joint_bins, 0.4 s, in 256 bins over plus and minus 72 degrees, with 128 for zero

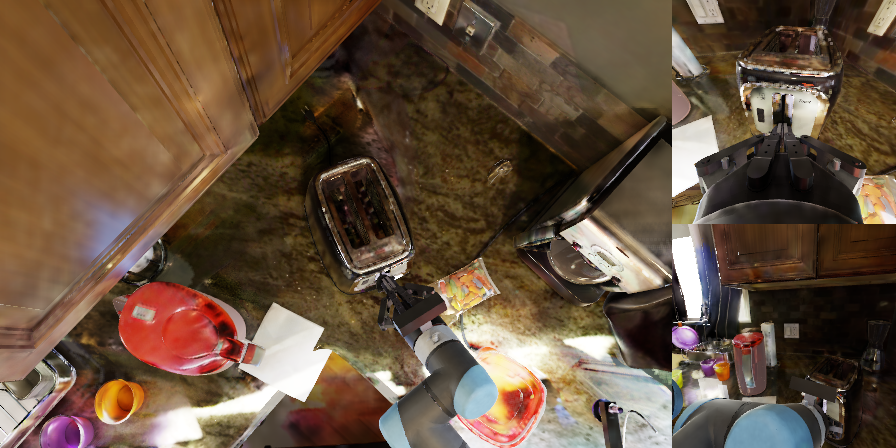R joints -233 -78 139 -162 -39 -76, 506 -126 106, 69 37 -62, 48 -88 1, 1. Camera 390 -14 1249, 21 -1 -98, -5 -100 0

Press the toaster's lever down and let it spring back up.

128 128 128 128 128 128 0
